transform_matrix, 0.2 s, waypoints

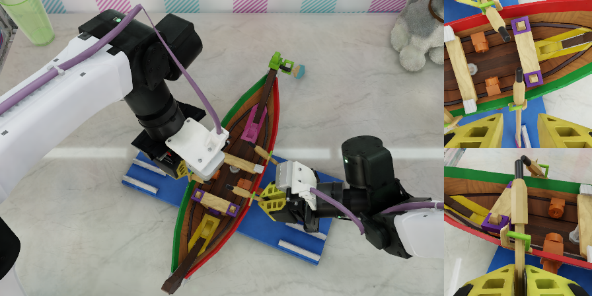R 236 -54 82, 11 92 -39, 99 -12 1, 5. L 275 73 159, -19 -28 -94, -79 61 -2, 26. Camera 12 2 714, 46 3 -89, 1 -100 -2
right matrix: 0.032 0.993 0.114 0.236 0.385 -0.117 0.916 -0.054 0.922 0.014 -0.386 0.082; gripper: 0.005
left matrix: -0.580 -0.791 -0.194 0.275 -0.742 0.611 -0.275 0.073 0.336 -0.016 -0.942 0.159; gripper: 0.026

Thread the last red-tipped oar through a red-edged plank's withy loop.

right matrix: 0.029 0.993 0.111 0.235 0.385 -0.114 0.916 -0.055 0.922 0.016 -0.386 0.082; gripper: 0.000
